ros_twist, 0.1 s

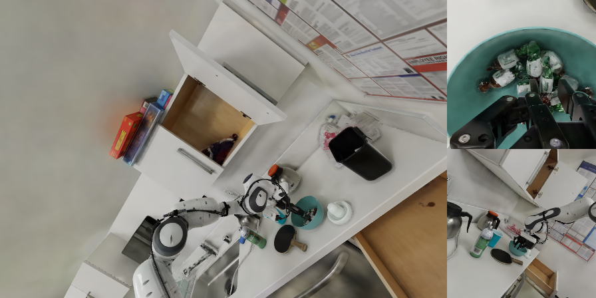R 633 1 42, 0 0 -100, 52 85 0, 28. Camera 106 -659 637, 66 74 -9, 38 -43 -82

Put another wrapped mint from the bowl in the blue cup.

twist: {linear: {x: -0.002, y: 0.001, z: -0.034}, angular: {x: 0.00, y: 0.00, z: 0.00}}
gripper: {position: 0.027}
